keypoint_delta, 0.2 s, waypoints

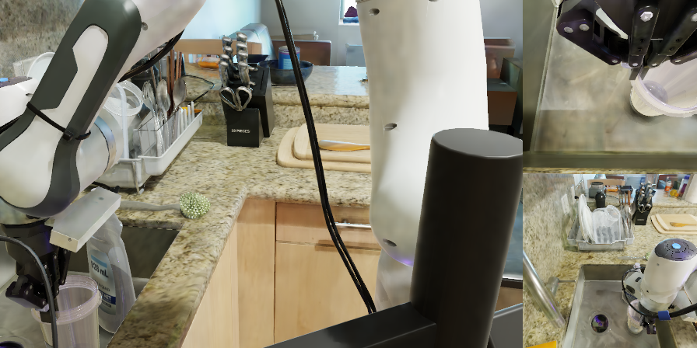R -314 476 602, 0 100 -1, 15 1 99, 6. Camera 644, 0 39 92, 100 0 0

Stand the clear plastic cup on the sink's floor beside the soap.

R499508499499500507498500496
